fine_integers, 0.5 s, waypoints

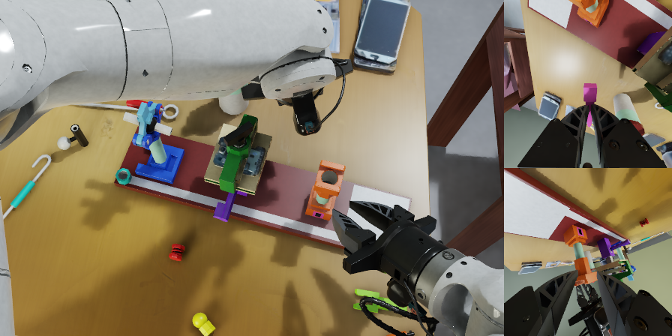R 354 -62 135, 61 61 -50, -56 78 28, 31. L 527 19 140, 36 -8 -93, -29 94 -19, 11. Camera 92 42 834, 40 4 -91, 11 -99 0
35352,-6173,13528,-4918,21124,6597,3104,52692,1942,14018,-4540,27515,-2018,1141

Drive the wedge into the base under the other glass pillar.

39104,-6244,19933,-6050,22799,9728,3082,46309,1528,21617,-5113,24474,-5200,0
